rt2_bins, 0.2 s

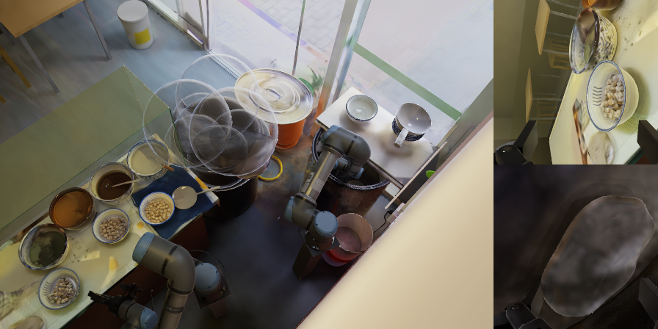R 351 -627 -340, -38 29 -88, -91 8 42, 87. L 111 759 257, 70 62 -35, -14 -37 -92, 88. Camera -423 294 1993, 43 -19 -88, -40 -91 0

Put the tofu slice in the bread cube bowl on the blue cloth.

0 121 128 128 126 131 126 0 128 128 128 128 128 128 0
